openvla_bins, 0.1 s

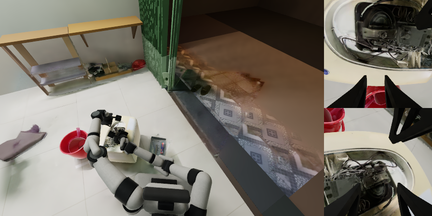R -359 204 1038, -64 -21 74, 46 -88 15, 48. L -422 134 1060, -2 63 78, 2 78 -62, 23. Camera 1347, 2 -63 -78

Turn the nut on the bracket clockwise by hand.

133 127 121 127 129 128 142 128 128 128 128 128 128 67
